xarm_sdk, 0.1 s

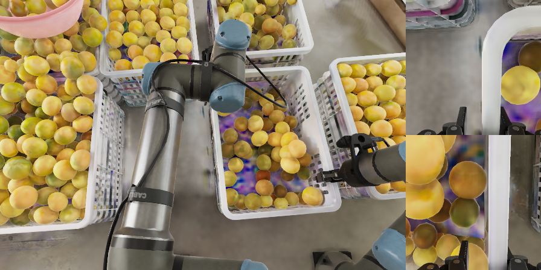R 324 -198 252, -2 13 -99, 6 -99 -13, 35. L 593 151 254, -2 11 -99, 6 -99 -11, 35. Camera 256 190 958, 29 -1 -96, -2 -100 1
right.set_servo_cartesian([323.6, -197.6, 251.6, -172.6, 0.5, 3.5])
right.set_gripper_position(339)
left.set_servo_cartesian([593.2, 150.8, 253.7, -173.5, 0.8, 3.4])
left.set_gripper_position(344)

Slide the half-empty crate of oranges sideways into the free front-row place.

right.set_servo_cartesian([324.3, -180.7, 261.7, -171.7, -0.1, 3.7])
right.set_gripper_position(334)
left.set_servo_cartesian([592.7, 171.1, 263.7, -172.4, 0.3, 3.9])
left.set_gripper_position(334)
